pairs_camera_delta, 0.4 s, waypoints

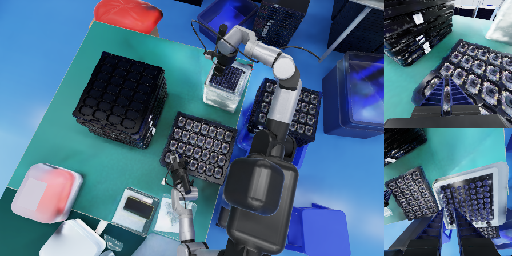R 149 -272 1228, -13 32 94, 58 -74 34, 26. L -99 145 1332, -22 -66 72, 97 -25 6, 13. Camera 1381, -1 -28 -96

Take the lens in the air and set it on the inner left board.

R: position x=+158 y=-42 z=+17 rotation rx=+3.5 ry=+3.4 rz=-14.6 grip=+1 | L: position x=+0 y=+0 z=+0 rotation rx=-0.1 ry=-0.1 rz=+0.0 grip=-13
